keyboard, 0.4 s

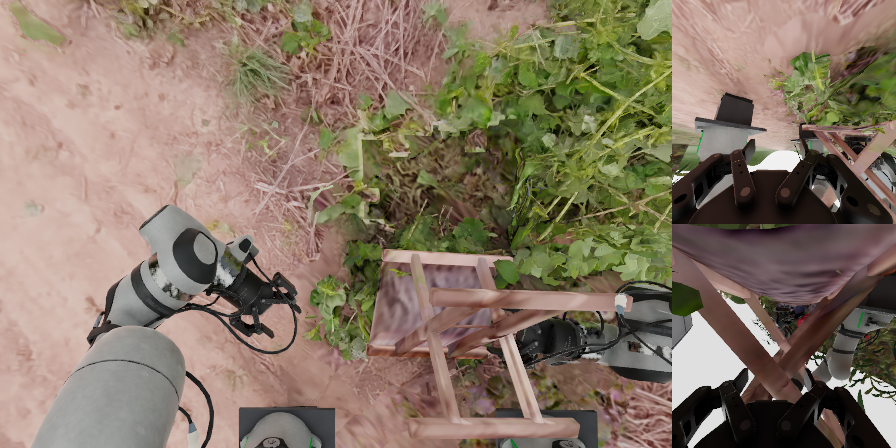R 298 785 -191, -96 -22 17, -21 13 -97, 90. L -132 835 -193, 57 53 -63, 75 -1 67, 76. Camera 1055, -3 100 3, 100 3 0

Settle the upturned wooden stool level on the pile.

-
